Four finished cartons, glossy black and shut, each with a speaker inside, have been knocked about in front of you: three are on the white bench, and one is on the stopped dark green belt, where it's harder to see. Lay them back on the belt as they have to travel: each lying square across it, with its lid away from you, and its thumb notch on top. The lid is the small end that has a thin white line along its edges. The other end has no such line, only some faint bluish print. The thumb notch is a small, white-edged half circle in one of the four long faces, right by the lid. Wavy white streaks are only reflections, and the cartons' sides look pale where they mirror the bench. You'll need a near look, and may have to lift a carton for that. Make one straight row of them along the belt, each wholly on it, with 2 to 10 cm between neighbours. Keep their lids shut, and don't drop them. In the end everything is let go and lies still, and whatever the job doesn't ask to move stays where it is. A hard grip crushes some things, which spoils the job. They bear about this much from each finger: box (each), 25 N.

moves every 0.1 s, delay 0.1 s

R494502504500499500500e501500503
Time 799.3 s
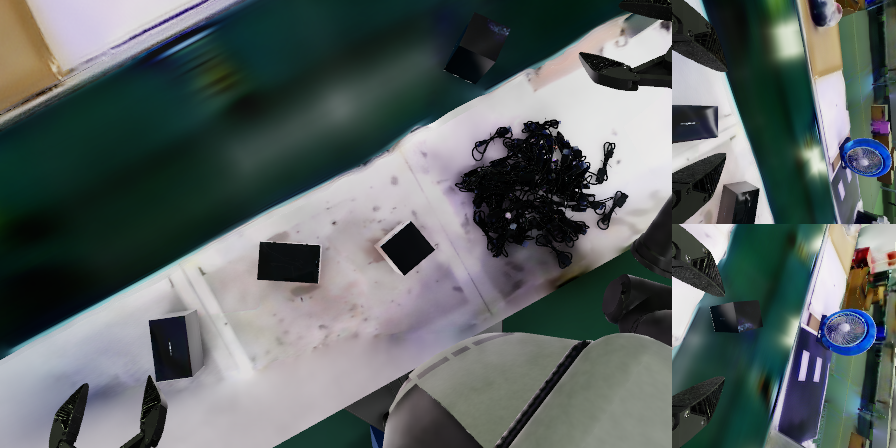C589 R594666334436557552561496579092e614662229 L418670199489559580599500515093e503650121

R479508512499496500500e504498510
R460516520498491500500e509496519
R446526523496488498500e511493526
R441536520495488495500e512491529
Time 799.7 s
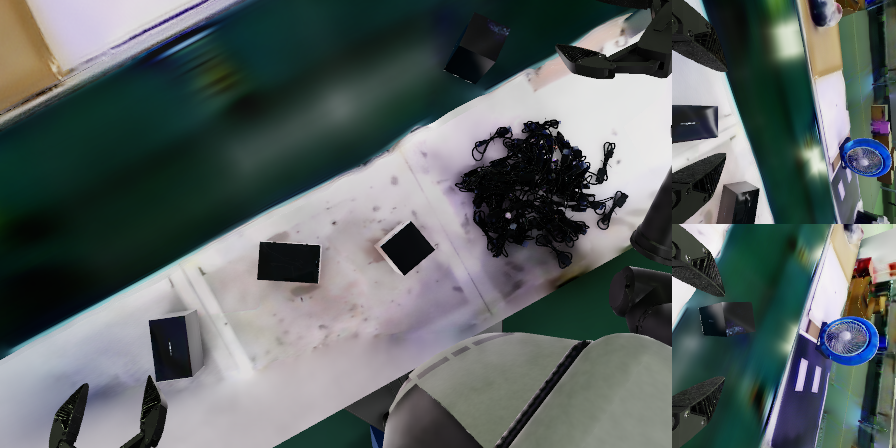C589 R583670340433558546555497584092e616660233 L418670199489559580599500515093e503650121

R445543513494488493500e512490528
R456546506493490492500e511490525
R471541502494493493500e509491520
R484527499496496495500e506494512
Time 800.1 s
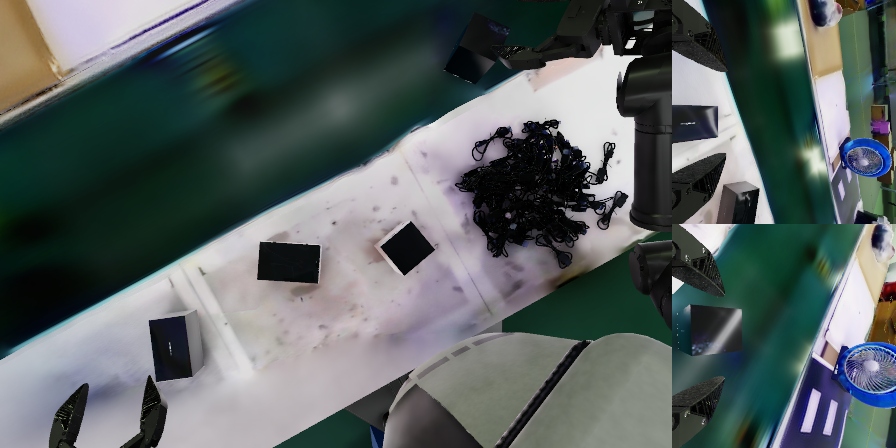C589 R564687345434568532542499591092e620657244 L418670199489559580599500515093e503650121

R494512499498498497500e503497505
R498502500
hold
hold
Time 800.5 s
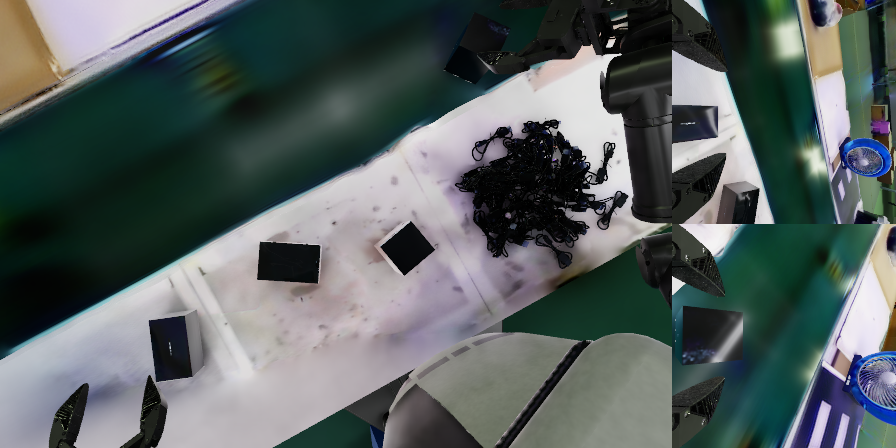C589 R561692345435571528540500592092e621656246 L418670199489559580599500515093e503650121

hold
R499506499
R498512499
R498516498500500501500
R499511497
R501511498
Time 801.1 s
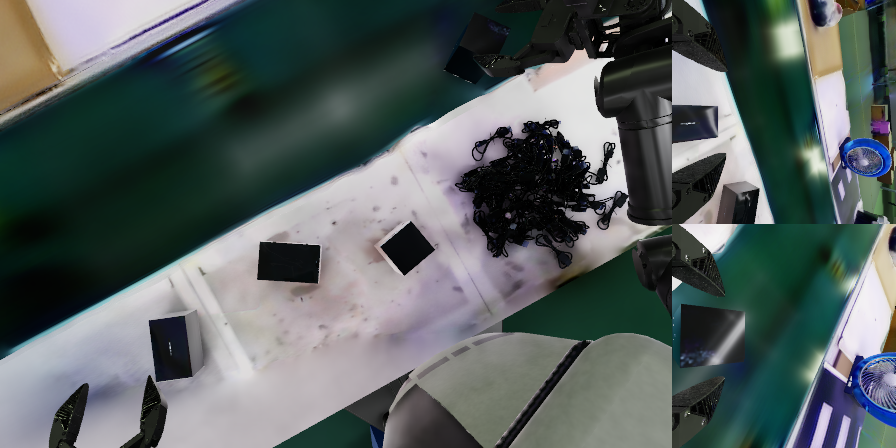C589 R560696344435570528539500592092e621656245 L418670199489559580599500515093e503650121

R501513500
R501516499
R500515499
R500515499500501500494
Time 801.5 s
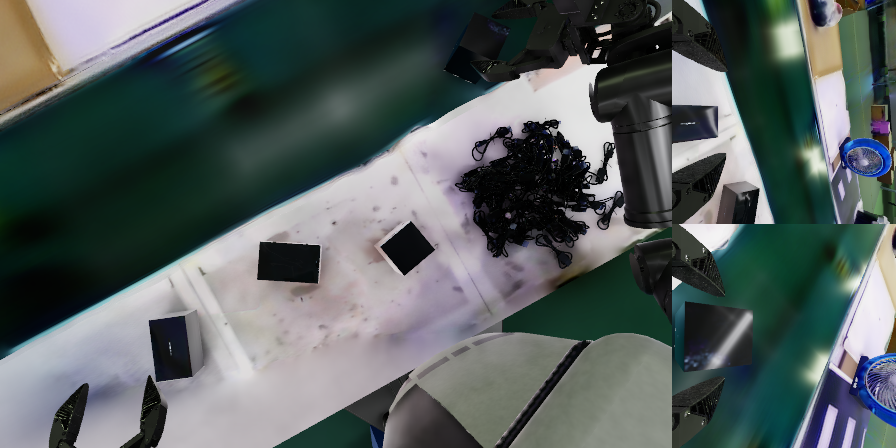C589 R560701345435570528540499592092e620657244 L418670199489559580599500515093e503650121

R500514499500501500494
R500510498499500500487
R500505498499500500487
R499502499500500500487
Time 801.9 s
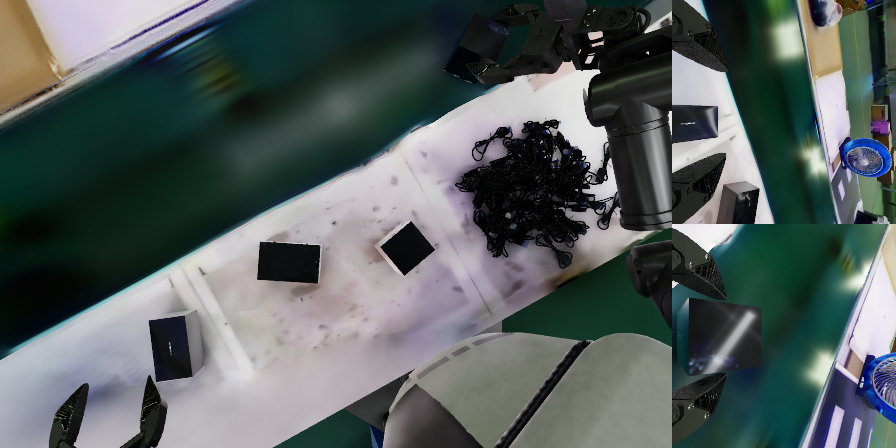C589 R561705344435571529540500591083e619657243 L418670199489559580599500515093e503650121

R499501500500500500487
R499501499500500500487e504498501
R499501500500500500487e505498501
R500501499500499500487
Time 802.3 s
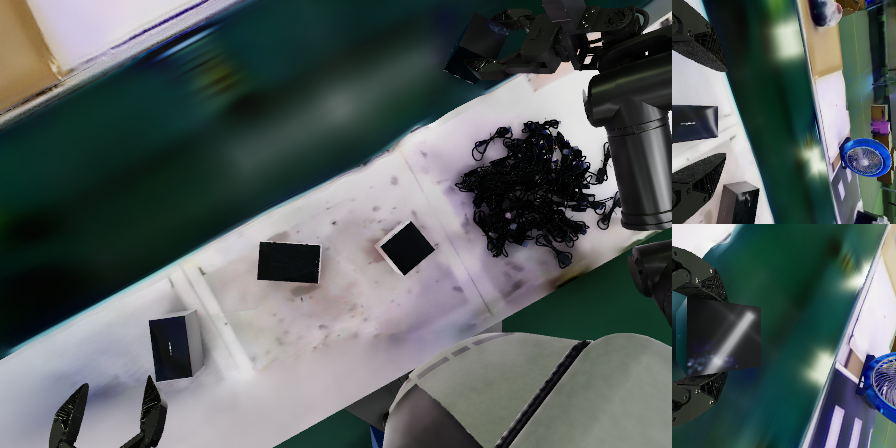C589 R560706345435571529540499591068e620657243 L418670199489559580599500515093e503650121

R500496499501500500487
R500490499503500499494
R500488501510500496494
R501489503515500494494
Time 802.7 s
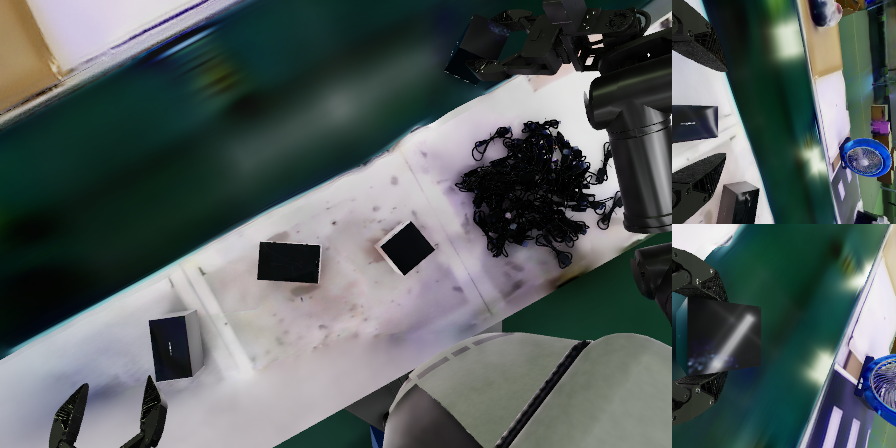C589 R560704344437571532540495591067e621657241 L418670199489559580599500515093e503650121

R500493500515499493504
R499493499515499493500
R498492499515500493500
R498493499515500493500
